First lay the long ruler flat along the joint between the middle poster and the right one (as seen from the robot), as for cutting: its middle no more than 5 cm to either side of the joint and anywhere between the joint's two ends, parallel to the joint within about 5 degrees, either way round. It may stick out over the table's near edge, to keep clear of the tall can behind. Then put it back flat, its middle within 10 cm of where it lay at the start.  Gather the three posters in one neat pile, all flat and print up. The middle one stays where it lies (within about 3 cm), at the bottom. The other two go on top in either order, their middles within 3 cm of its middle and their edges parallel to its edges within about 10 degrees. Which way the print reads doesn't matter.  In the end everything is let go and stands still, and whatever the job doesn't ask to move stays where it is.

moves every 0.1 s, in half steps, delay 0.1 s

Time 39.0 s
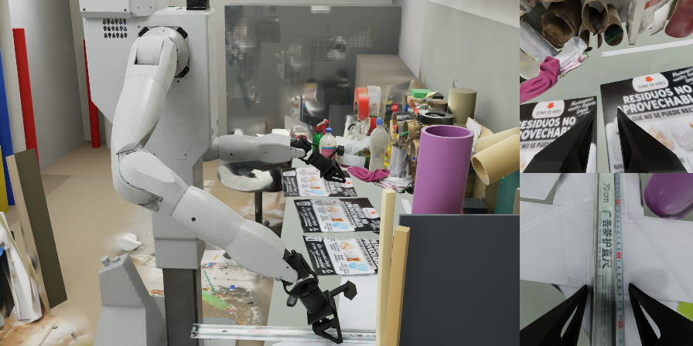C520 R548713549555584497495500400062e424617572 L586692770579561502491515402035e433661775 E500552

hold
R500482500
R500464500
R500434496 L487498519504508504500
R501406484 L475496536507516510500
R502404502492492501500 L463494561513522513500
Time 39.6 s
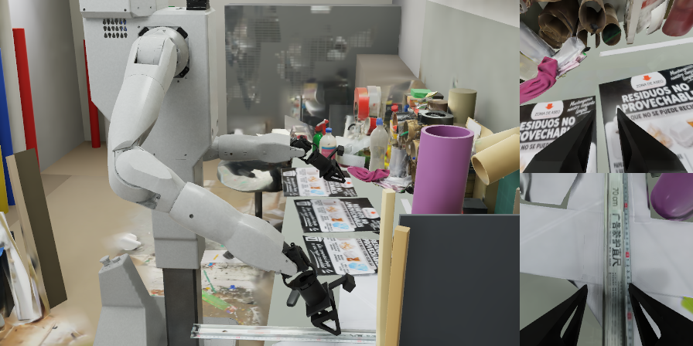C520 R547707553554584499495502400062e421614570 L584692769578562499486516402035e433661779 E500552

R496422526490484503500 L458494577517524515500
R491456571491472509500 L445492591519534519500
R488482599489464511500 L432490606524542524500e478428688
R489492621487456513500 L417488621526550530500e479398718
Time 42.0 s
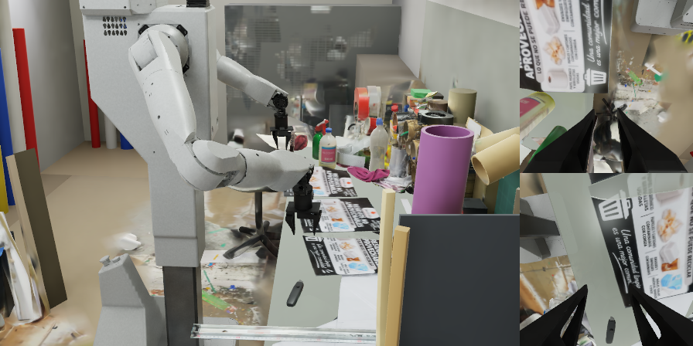C520 R535696661505600506598496481062e463613580 L526686853502600499400502501035e429584869 E500552

R510486630488458507500e611506582 L492500503
R519498587492472503500e571508563 L494502498e483524491
R526512546498486496500 Le479532488
R517524511 L502500496
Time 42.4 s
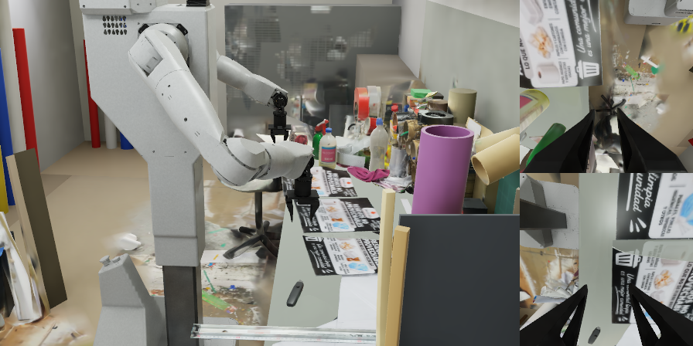C520 R536696684499600501600501506062e479616593 L524686856500600502400499504035e427584868 E500552

R503532488 L500500496
R501518492 L502496502
R506504494 Le492512495
R510496493 Le492514495
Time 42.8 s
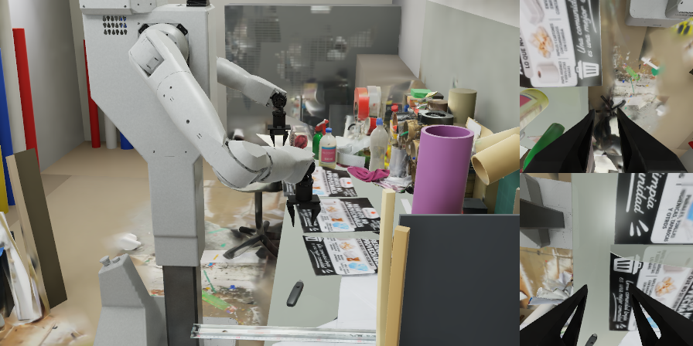C520 R536701684499600500600501506062e480618596 L523686856500600501400500503035e425587867 E500552

R510494495
R508496495
R506496498
R504496498
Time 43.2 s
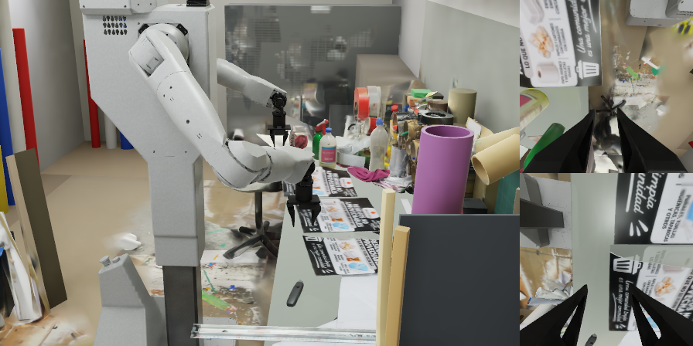C520 R536701684499600500600501507062e480618596 L523686856500600501400500503035e424588867 E500552

R502496498
hold
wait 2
R504520502500500500474
R506538502500500500474
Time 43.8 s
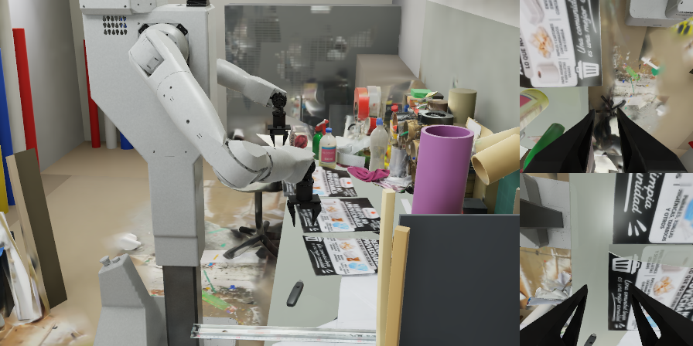C520 R537701683500600500600500507056e480618596 L523686855500600500400500503035e424589867 E500552

R502544502498500502486
R491528509
R493522509e487520515
R498522504e483522513
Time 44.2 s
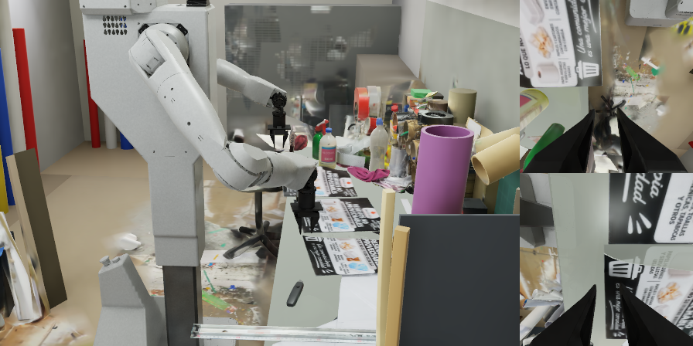C520 R539707683500600499600500507035e479620598 L523686855500600500400500503035e424589867 E500552

R494526502
R486526503
R492518505
R498516504
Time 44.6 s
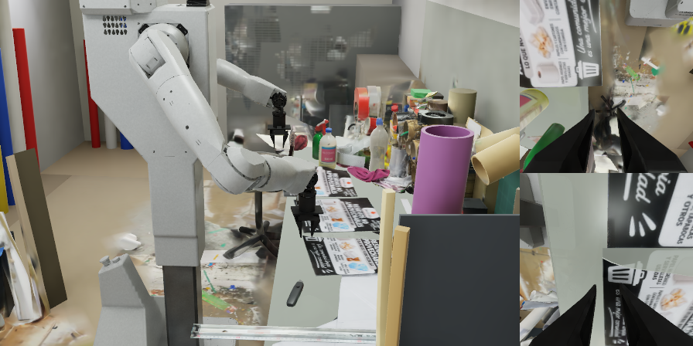C520 R539711683500600499600500506035e478624600 L523686855500600500400500503035e424589867 E500552

R496516504
R496516502e485516509
R494510502e484514507
R488508505
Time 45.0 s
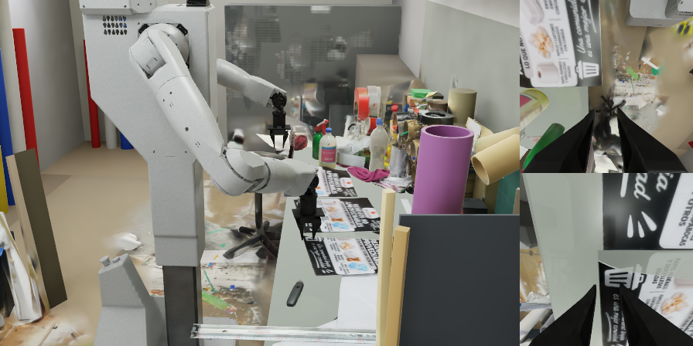C520 R541713683501600499600499506035e477625602 L523686855500600500400500503035e424589867 E500552

R486506505
R492502505
R494500502
R494500500
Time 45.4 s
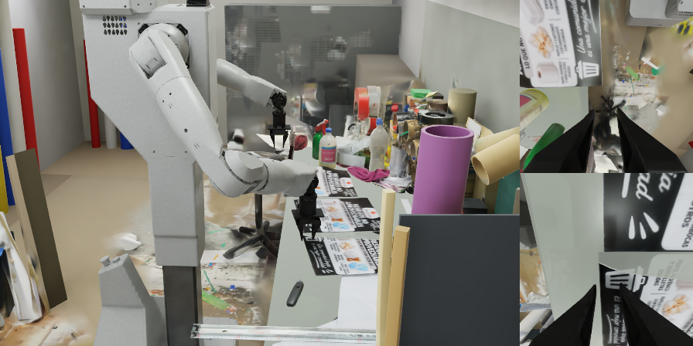C520 R540714683501600499600499507035e476626602 L523686855500600500400500503035e424589867 E500552

R496500500
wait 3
R498498500500500500465
R498500500500500500465
R498500500500500500479
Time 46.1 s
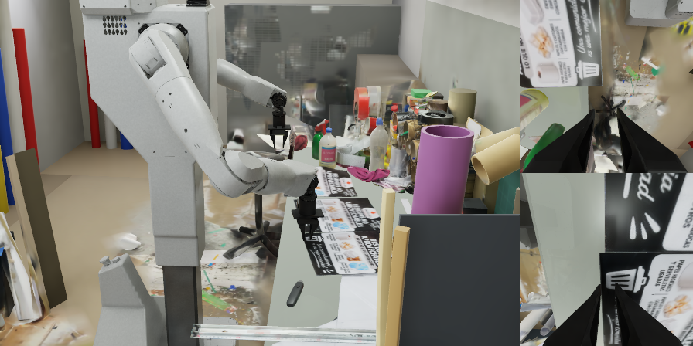C520 R540714683500600499600500507015e476626602 L523686855500600500400500503035e424589867 E500552

R498500500500500500492
R500500500500500500492
R498500500500500500492
R498500500
R500498500
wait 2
R498488498506500500492
R500476496512500501492
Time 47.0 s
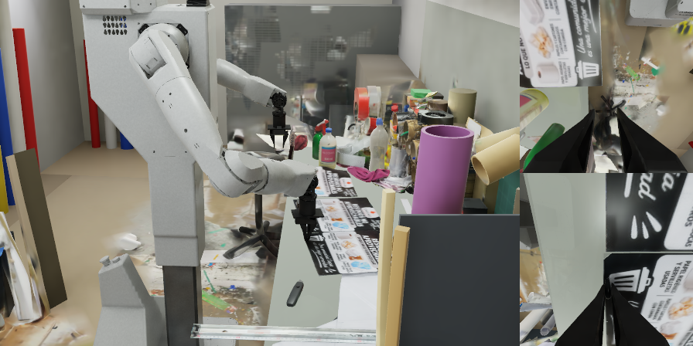C520 R540714683500600500600500507009e476626602 L523686855500600500400500503035e424589867 E500552

R498464498520498503492
R503454488520500501492
R509452489520502499492
R508456495518502501492e472496478
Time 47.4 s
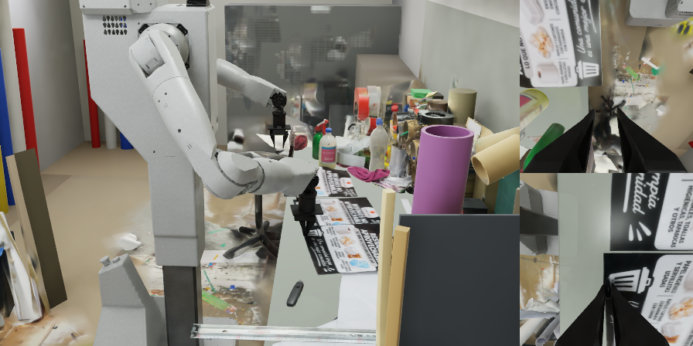C520 R539708684499599513600501507009e472626598 L523686855500600500400500503035e424589867 E500552

R502472524510500499492e488510507
R496488550
R492492591
R496488617
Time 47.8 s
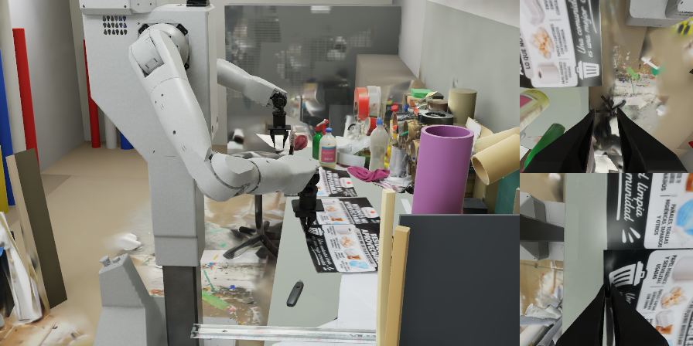C520 R538705688499598518600500506009e470627599 L524686855500600500400500503035e425589867 E500552

R503484624504500500492
R505482624
R507484620
R507484620e523530597
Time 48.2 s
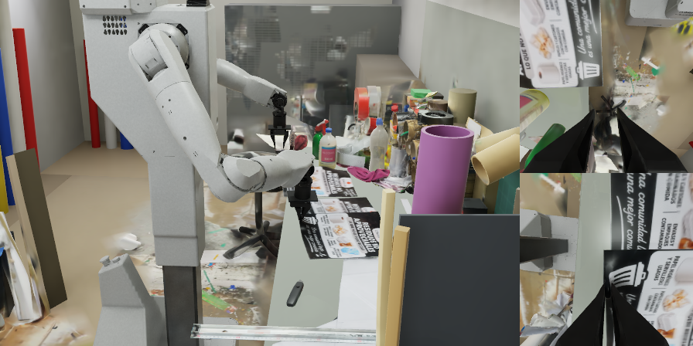C520 R536706710497598520600502506009e475634613 L524686855500600500400500503035e425589867 E500552

R505484622e520530601
R499486626
R495490619500500500492
R500488610
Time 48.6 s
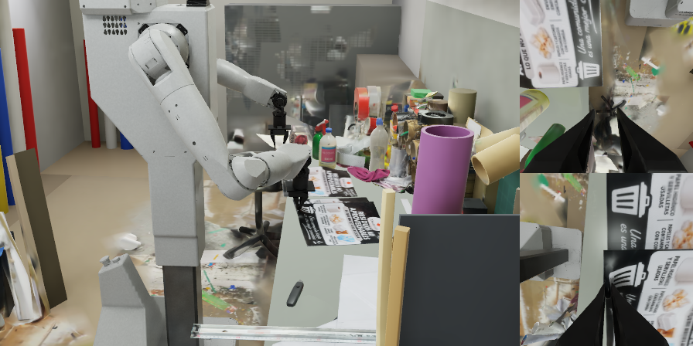C520 R536705733498598519600501506009e479639631 L524686855500600500400500503035e425589867 E500552

R507492590496500496492e507512590
R512496575494500496492e485522595
R504504558492502499492
R490516549490500501492
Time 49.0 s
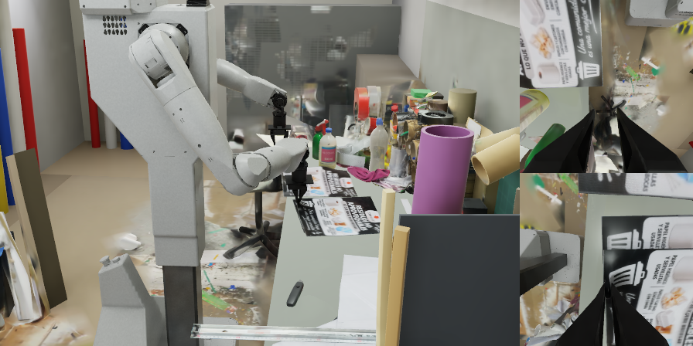C520 R537706748500599515600499505009e480643649 L524686855500600500400500503035e425589867 E500552

R489514543490500501492
R503510536490500499492
R505504534492502499492
R504502528494500500492e490500549
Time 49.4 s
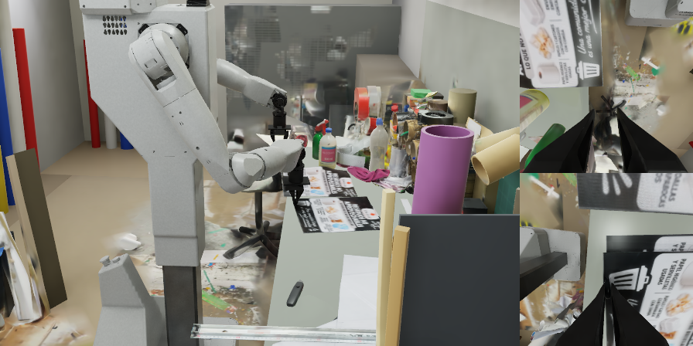C520 R535711755499600507600500506009e476646661 L524686855500600500400500503035e425589867 E500552

R505496518
R503494508
R506492502
R508492497
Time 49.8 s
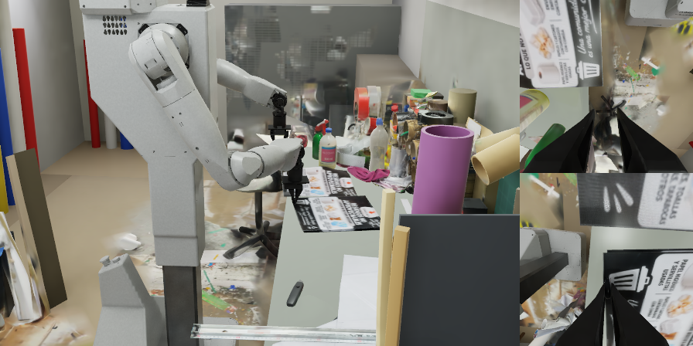C520 R534712759499600505600501506009e474646667 L524686855500600500400500503035e425589867 E500552

R508490497
R508490497
R506492498
R504496498
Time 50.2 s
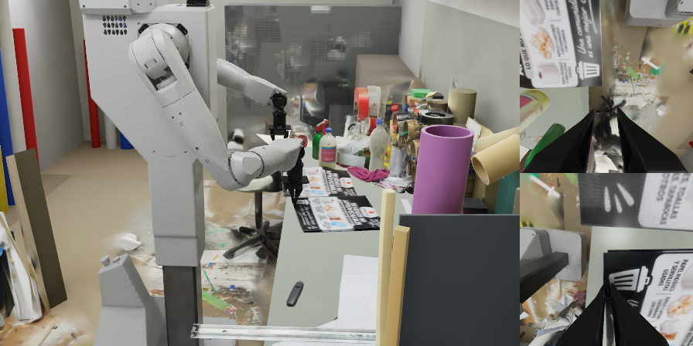C520 R534712759499600505600501506009e474646667 L524686855500600500400500503035e425589867 E500552

R504496498
R504496498
R504496498
R504496500
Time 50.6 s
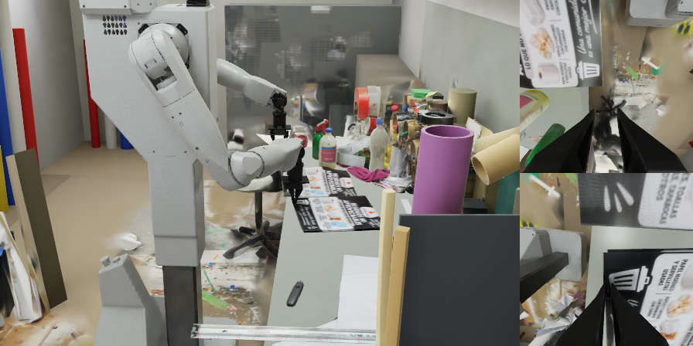C520 R535712759499600505600501506009e475646667 L524686855500600500400500503035e425589867 E500552

hold
hold
hold
hold
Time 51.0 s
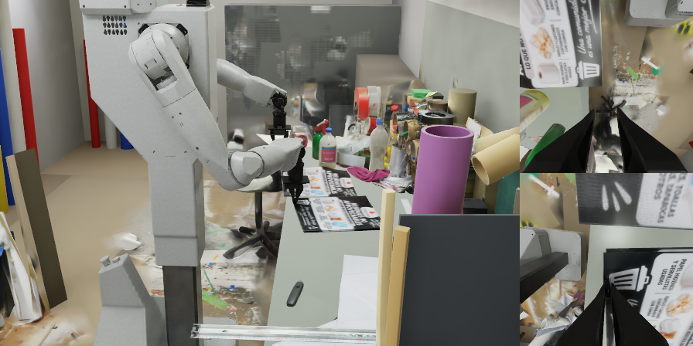C520 R535711759499600505600501506009e475646667 L524686855500600500400500503035e425589867 E500552

R500498500500500500522
R500498500500500500522
R500498500500500500518
hold
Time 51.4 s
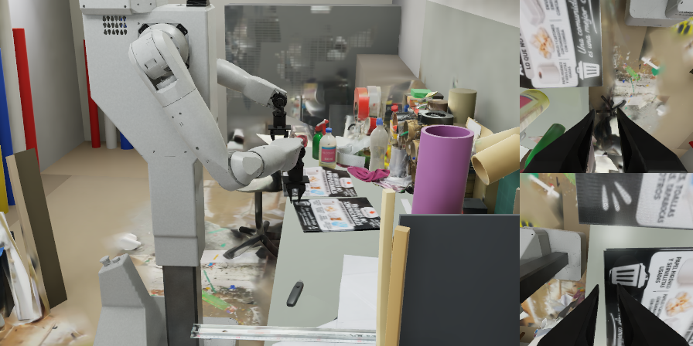C520 R535711759499600505600501506028e475646667 L524686855500600500400500503035e425589867 E500552

hold
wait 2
R500480500
R500464500
R504438494e486506501
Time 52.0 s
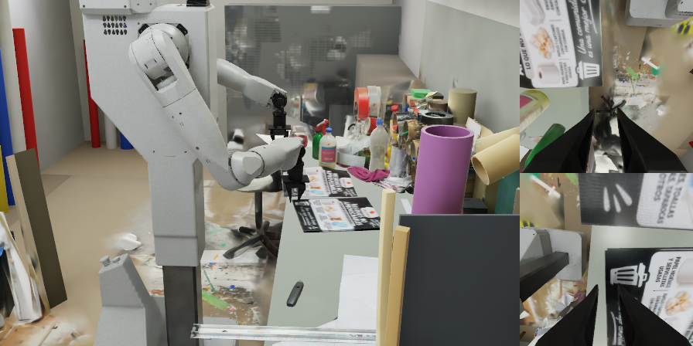C520 R535709759498600505600501506029e475646667 L524686855500600500400500503035e425589867 E500552

R499426488e480508497 Le489516493
R487446463 Le487520491
R481470437
R492490388
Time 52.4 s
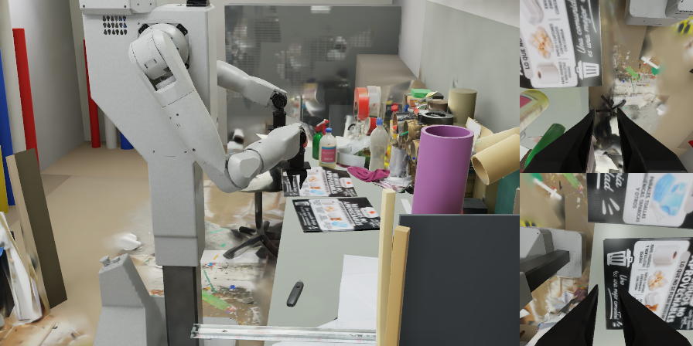C520 R535696755500600507600500506029e473647663 L524686855500600501400500503035e424591866 E500552

R496498362e460514395 L500496502
R491498348e448512390
R481500353 Le491516493
R474500356 Le489516491
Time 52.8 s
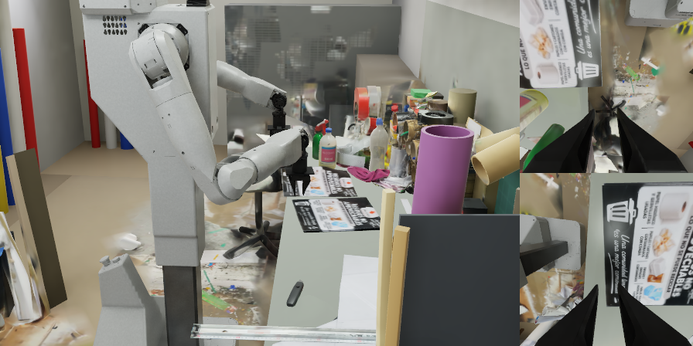C520 R536693730501600506600499505029e467648644 L523686855500600501400500503035e423592865 E500552

R481496353
R487494347 L501502482
R485494347 L502502466
R481496349 L505504433
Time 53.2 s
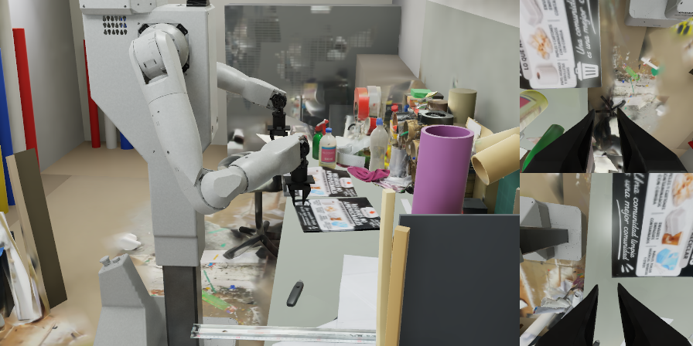C520 R534691703500600506600499506029e459646622 L523687854500600500400500503035e423594864 E500552

R479496351 L508504413
R481494353 L512504393
R484500411 L517496429
R484500413e471458432 L519498424
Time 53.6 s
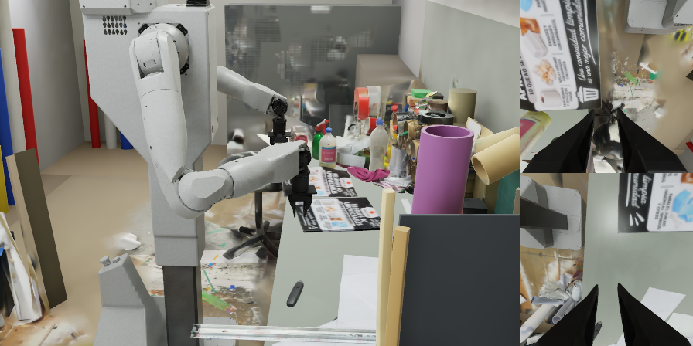C520 R532689674500600505600500505029e449640604 L523690836499600500400499503035e425597863 E500552

R485500453e487468453 L514498449
R486492417e473456436 L510502421
R495494430 L511498439
R491494410 L512504421
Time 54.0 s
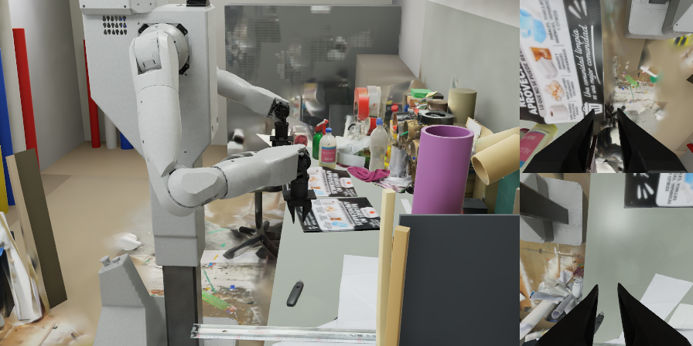C520 R531688662500600506600500506029e445634594 L524691824499600501400499504035e429602861 E500552

R488500447 L513498439
R483500439e478458454 L516500421
R486498421e476446444 L515502407
R489494415 L515506403
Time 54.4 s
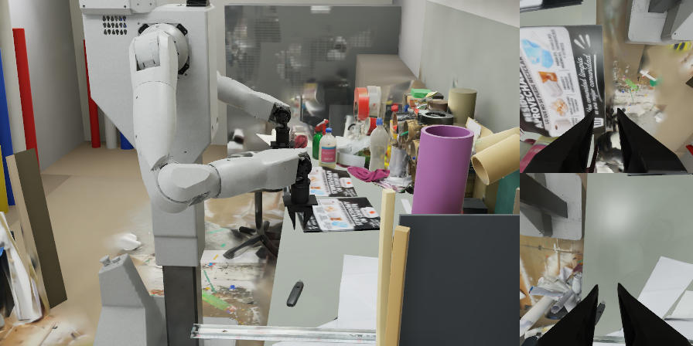C520 R529688650499600507600500506029e441628586 L525693811499600502400499504035e431610857 E500552

R496492426 L517500408
R490498451 L516512443
R485504461 L514524467
R488502473 L509530485
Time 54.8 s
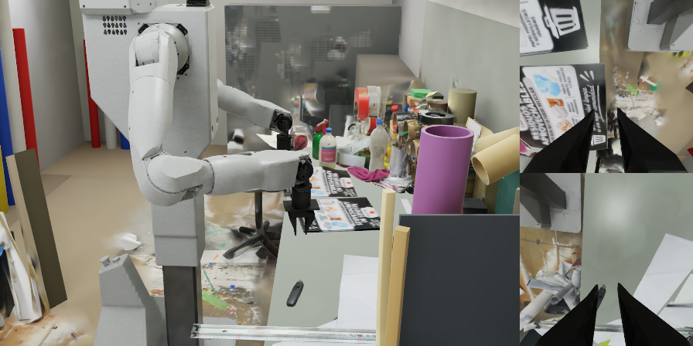C520 R530686637500600505600499506029e437621578 L526696796500600500400500504035e435619850 E500552

R493502484e497480486 L505526492
R496500496e501486492 L504512494
L506500496
L506496498
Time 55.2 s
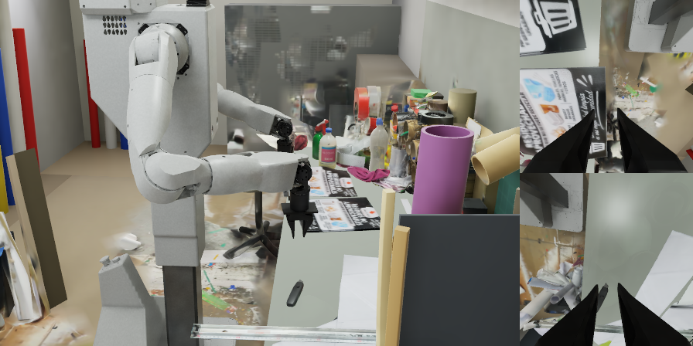C520 R528687635500600505600500506029e436619576 L525701795499600500400499503035e435621848 E500552

L506494498
L506494498
L504496496
L504498498
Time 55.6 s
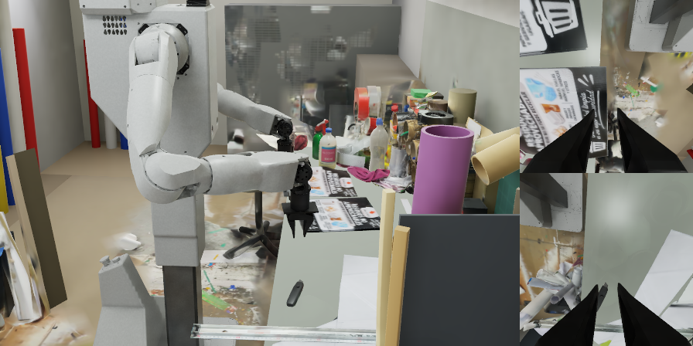C520 R529686634500600505600500506029e436619576 L526701795500600501400500503035e435622848 E500552

hold
hold
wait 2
L500520498
L500538496
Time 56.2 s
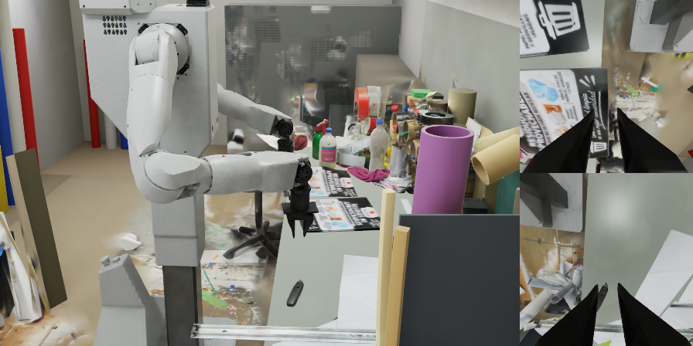C520 R528686634500600505600500506029e436619576 L527701795500600500400500504035e435622847 E500552

L495544492500498500500
L495526492
L500518496
L500520498
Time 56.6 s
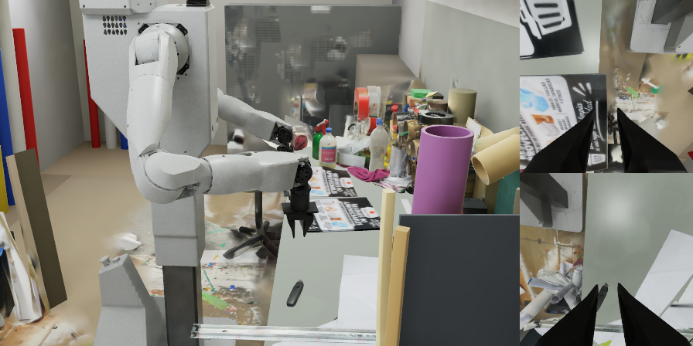C520 R528686634500600505600500506029e436619576 L526708793500600500400500503035e434626844 E500552

L502520500
L498518496
L498514496
L502512498
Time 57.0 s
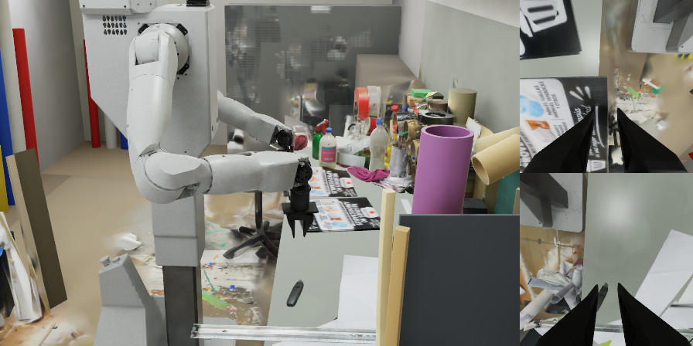C520 R528686634500600505600500506029e436619576 L526712793500600501400500503035e434627843 E500552

L502512498
L502512498
L500508498
hold
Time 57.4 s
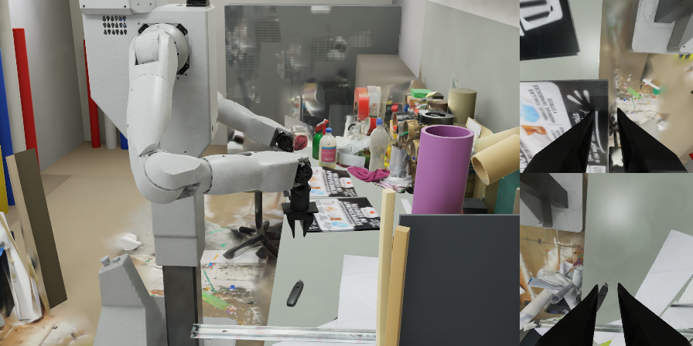C520 R528686634500600505600500506029e436619576 L527714793500600501400500503035e434628842 E500552

hold
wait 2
L498500500500498500465
L498500500500498500465
L492500501500498504480
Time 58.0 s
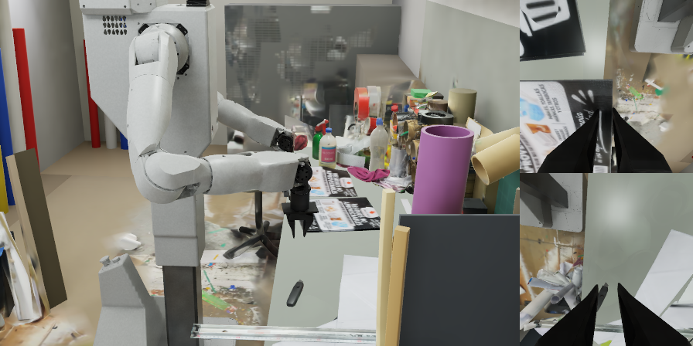C520 R528686634500600505600500506029e436619576 L528714793502600501400502503015e435629841 E500552

L496498500500500500492
L496498500500500500492
L498498500500500500492
hold
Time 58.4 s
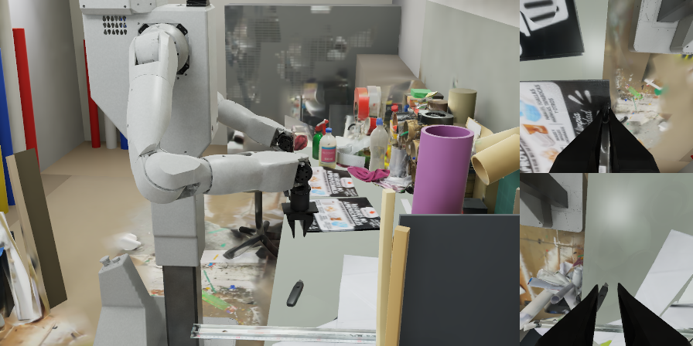C520 R528686634500600505600500506029e436619576 L528714793502600501400502503009e434629841 E500552

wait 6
L500486502494500500492
L498474502486500501492
L498462504480500502492
L501456510480500500492
L504458504482500497492
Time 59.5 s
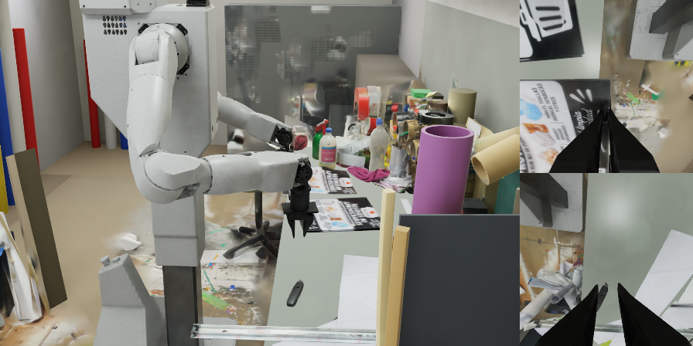C520 R528686634500600505600500506029e436619576 L526710793499599490400500502009e432627843 E500552

L506464496484500499492
L509478461492500499492
L515488431
L520492396498498498492
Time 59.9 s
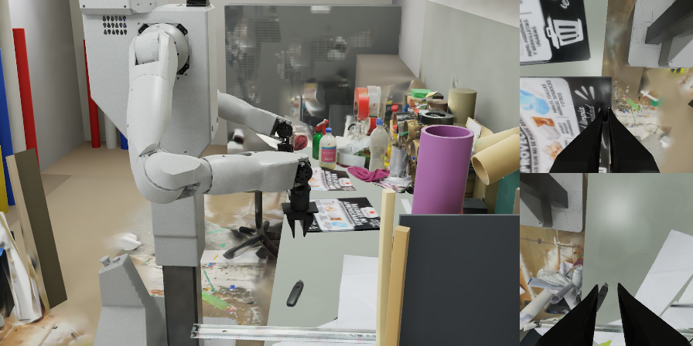C520 R528686634500600505600500506029e436619576 L526705791499599483400500502009e431626844 E500552

L531486379496496496492
L539482377496496494492
L539482375496496494492
L537484375
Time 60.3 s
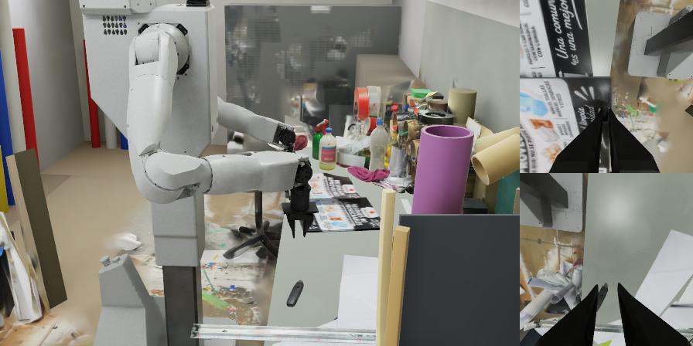C520 R528686634500600505600500506029e436619576 L528706769499598482400499499009e437635834 E500552

L535484373498498496492e555542430
L535484375498496496492
L537484379
L535484379498496496492
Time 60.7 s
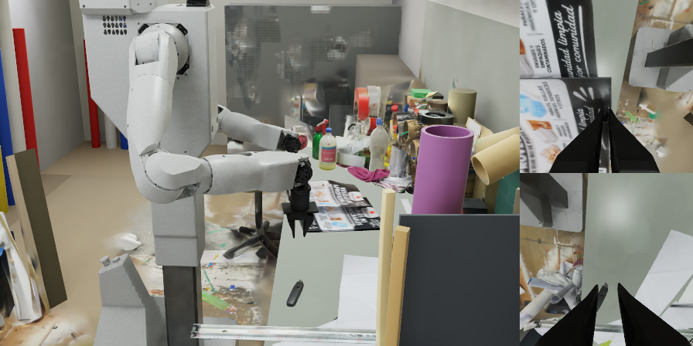C520 R528686634500600505600500506029e436619576 L532705745500598482400500498009e445644820 E500552

L533484381
L530490395500498498492e535532409
L528496412504498498492e528528412
L521502428506498498492
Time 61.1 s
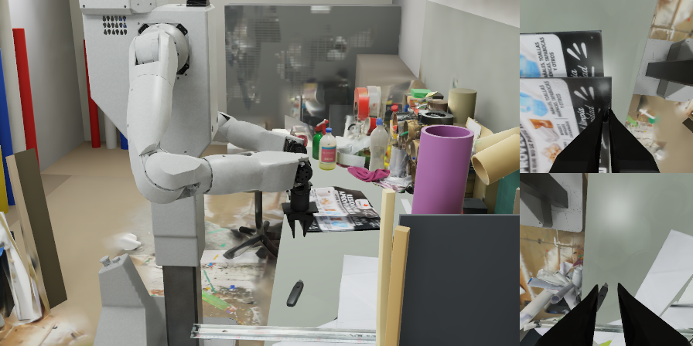C520 R528686634500600505600500506029e436619576 L536705725501599484400501496009e453650805 E500552

L510506443508500501492
L515508461512498499492
L524506466512498497492e516510443
L520502468510500497492e506512441
